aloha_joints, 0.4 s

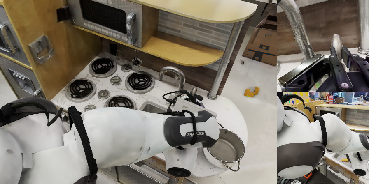R joints -32 96 17 -43 111 134 42, 823 -239 134, 96 25 -15, 22 -95 -21, 18. Camera 220 -361 832, 56 34 -76, 52 -85 0
[-0.563, 1.669, 0.289, -0.744, 1.929, 2.342, 0.727, 0.20]

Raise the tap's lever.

[-0.562, 1.703, 0.292, -0.702, 1.935, 2.311, 0.720, 0.04]
